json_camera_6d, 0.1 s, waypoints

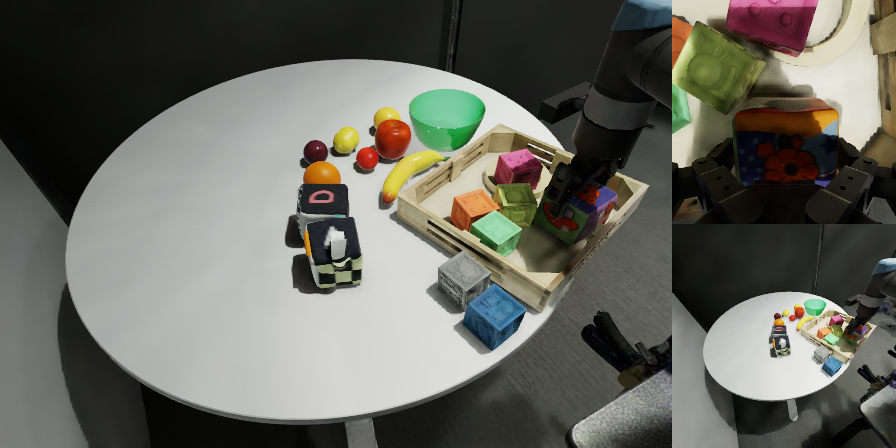R 377 -36 672, 8 70 71, 86 -41 30, 85. Camera 547, -8 -69 -72
{"arm": {"position": [0.377, -0.036, 0.672], "rotation": [-0.506, -0.589, 0.631, 0.859, -0.412, 0.304], "gripper": 0.085}}

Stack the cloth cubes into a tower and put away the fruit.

{"arm": {"position": [0.378, -0.038, 0.671], "rotation": [-0.504, -0.588, 0.632, 0.860, -0.412, 0.302], "gripper": 0.045}}
